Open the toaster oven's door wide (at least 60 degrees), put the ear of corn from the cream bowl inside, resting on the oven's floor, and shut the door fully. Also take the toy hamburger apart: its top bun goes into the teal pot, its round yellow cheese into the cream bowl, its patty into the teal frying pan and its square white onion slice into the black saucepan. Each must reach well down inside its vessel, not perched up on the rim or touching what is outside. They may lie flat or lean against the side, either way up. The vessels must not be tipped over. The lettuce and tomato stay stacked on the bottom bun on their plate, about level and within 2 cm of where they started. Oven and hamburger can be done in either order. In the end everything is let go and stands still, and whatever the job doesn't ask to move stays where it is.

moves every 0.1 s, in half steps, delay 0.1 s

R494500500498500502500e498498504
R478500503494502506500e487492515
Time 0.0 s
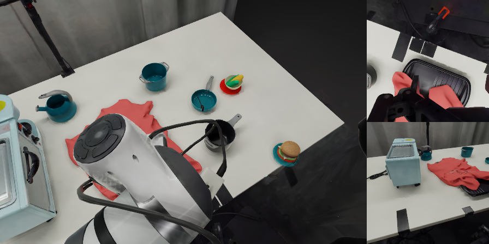C559 R499647280526597498439515422088e553554190

R452502505487504513500e474484534
R419500511479506521500e456476557
R386500523472508528500e436470584
R357500537466508534500e417466609
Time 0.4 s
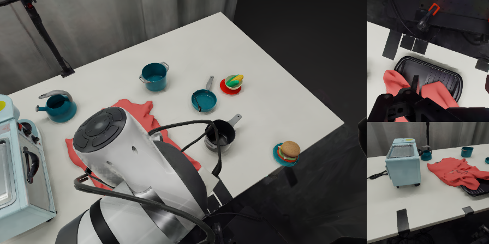C559 R493647279519598492436507423088e551552193

R334504551461512542500e401470632
R317508568459514545500e388478653
R304512585457518549500e381492669
R295516601456520553500e376508680
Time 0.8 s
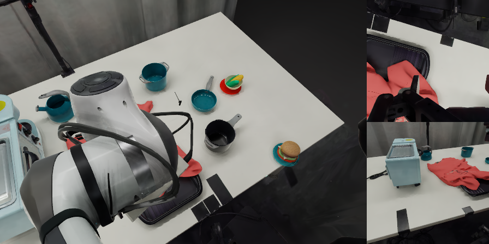C559 R469647283497597474433479429088e540549208

R290522617458522555500e378526686
R291528633460524558500e379546689
R298536643462526558500e386566685
R312542650466528556500e396582678
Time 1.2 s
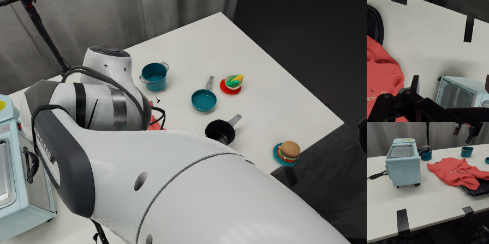C559 R439650295466584457435447445088e524551230

R329546655473528552500e407594664
R348548652477530551500e420602649
R368546644481528547500e433604630
R389544631483526541500e445600611
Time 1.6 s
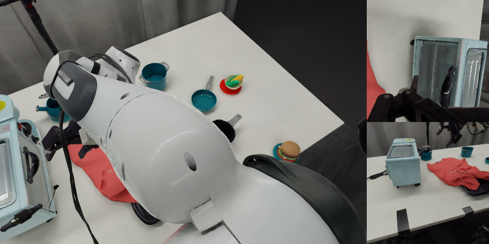C559 R415657314439564454446424465088e512562252

R412540617488522533500e456590591
R432530596492518528500e467576570
R453518571497512520500e479554549
R471506546499508512500e488534527
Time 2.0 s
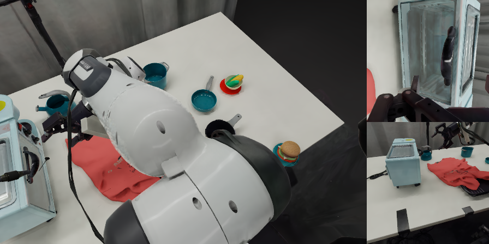C559 R403664329425550457455414477088e505574264

R484496529501504508500
R489490519502502506500
R493488516
R495490514
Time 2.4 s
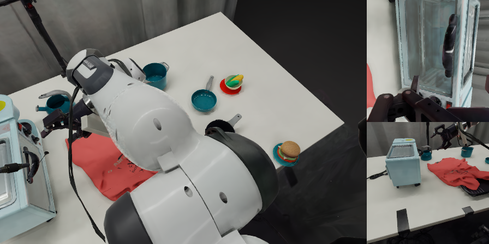C559 R401665332423548458457412479088e504577267

R495494512
R497496510
R498500506
hold
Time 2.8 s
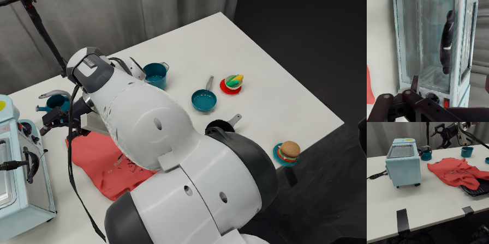C559 R400664333422547459458412479088e504577267

hold
hold
R500496496
R500496496
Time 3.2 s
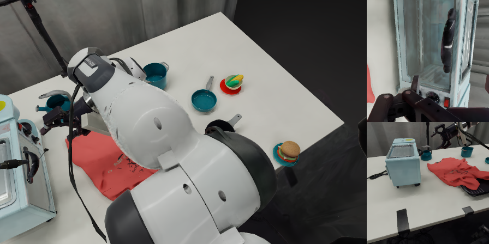C559 R400664334422547459458412478088e504578268

R500496496
R502498496
R502498496
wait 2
R487510481500502500485
R472520462500502500485
R459532447500502498473
R452542439502504496483
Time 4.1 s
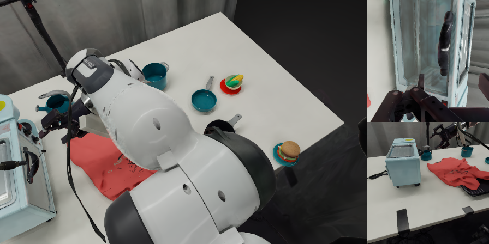C559 R398664331421545458460411479074e503578268

R450546443504506496476
R449546447504506496485
R453546457504506496495
R452546467504504496500
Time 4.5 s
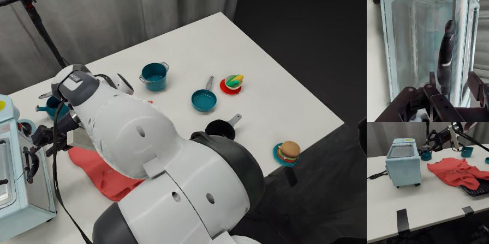C559 R389669322421545458460411480049e500578266

R467536482504504496500
R482528493504504496500
R492518503504504496500
R497512508504504496500
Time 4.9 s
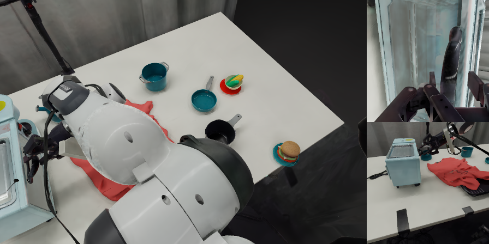C559 R385673318421545458460411480049e498579265

R497510508504504496466
R497510508504504496466
R498510506504504496469
R498508502502502498480
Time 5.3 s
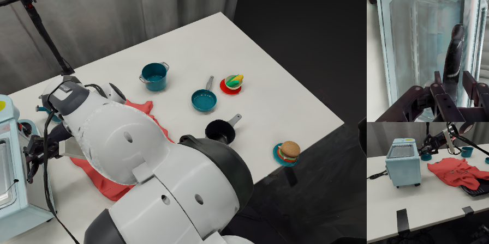C559 R385674319421546459459411479030e498579265

R498506498500502498490
R498504498500500498491
R498504498500500498491
R498504498500500498491
R498504498
R498504498
R498504498
R498504498
R519512509495500508490
R541518519491500517490
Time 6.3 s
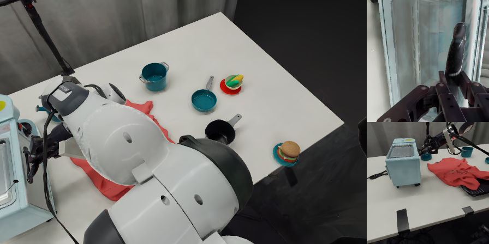C559 R385674319421546460458411479024e498579265

R560530528491500521490
R576542537488500523490
R558534528495500510514
R537522516504500496509
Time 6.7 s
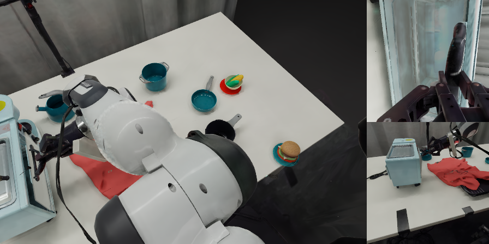C559 R390676322417536458467407485024e500582269

R512508505511498487526
R493492488511496481517
R489488481514496473525
R491486481514496467516
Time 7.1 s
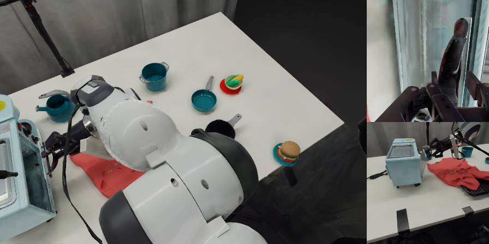C559 R392679324417540460465408482048e500582269

R505500488515498461506
R516516495517500457500
R538538506512500465500
R555554514508500474500
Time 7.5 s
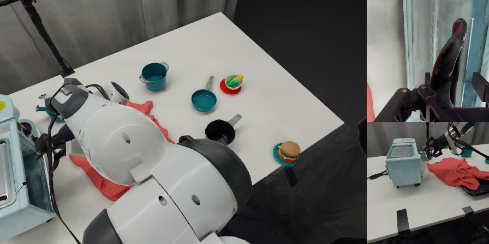C559 R390680323425556464451417473060e497580265

R571568521503500482500
R565560518501500486500
R555572514501498488510
R542580509501496490510
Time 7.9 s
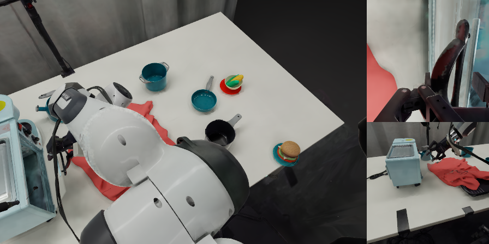C559 R396688326429562467444422472061e496580265

R538590506503496490508
R534590508503496490513
R527582510503496492513
R535554516502496494518
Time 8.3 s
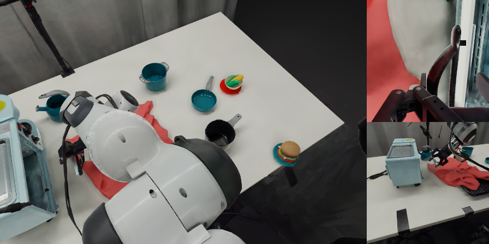C559 R401701327432566467441424472073e495585268

R542528525502496498511
R546472529
R548428529
R543392519
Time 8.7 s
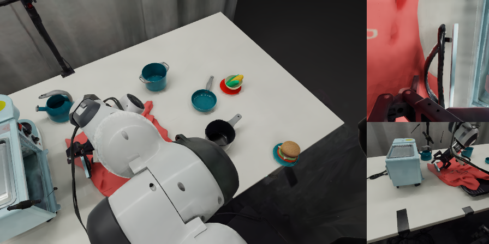C559 R406706330433567469440426471088e495587270

R542368509496494498500
R534396494494496496500
R529432484494496496500
R528470476492498493500
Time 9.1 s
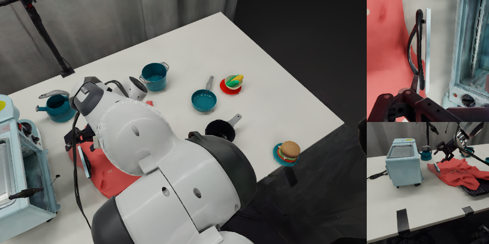C559 R408691335431566470442425468088e499581268

R528494474492498493500
R526500476492498493500
R523496479492496493500
R519490483494498496500
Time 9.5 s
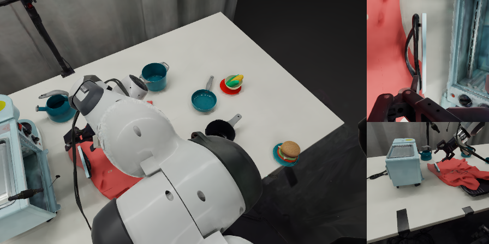C559 R409690334432567469441425469088e500579267

R515486491
R508488495
R504494496
hold
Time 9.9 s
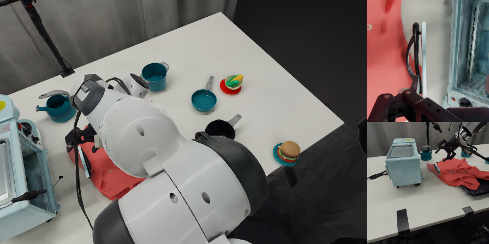C559 R411689332434567467440426470088e501578266

hold
R498504502
R496504504
R496502504
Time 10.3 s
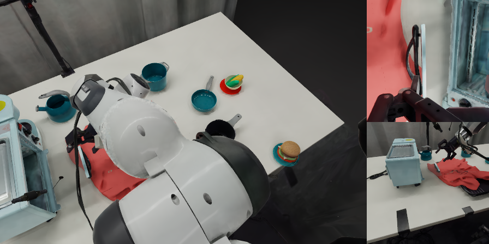C559 R412688332434567467440426471088e501577266

R496502504
R496502504
R496502504
R496502504
R496502504
R499504510e498506504
R510504527496508498500e501508510
R527506552492518495500e505514516
R551510583488530493500e508520525
R575514615483540491500e514528535
R595516641479550489500e517534543
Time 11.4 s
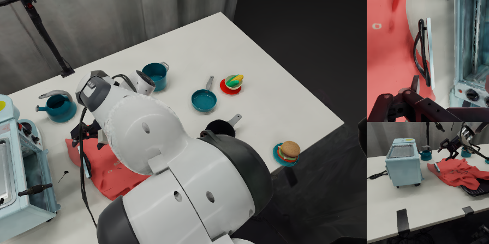C559 R417688338433568470435427478088e502578267

R614516658473560488500e523542550
R631516669469568490500e527548554
R651514676466574492500e530552556
R669514679464578492500e536556558
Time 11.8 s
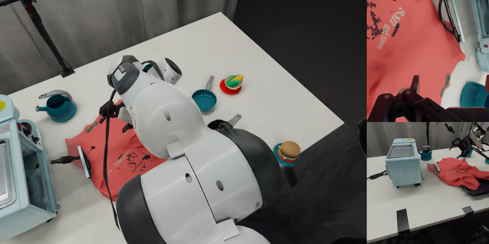C559 R437690361432571483427432508088e507581272

R687512679462582492500e540560559
R699510671462586494500e544564559
R712508662462588496500e548566557
R721506651462588496500e552568556
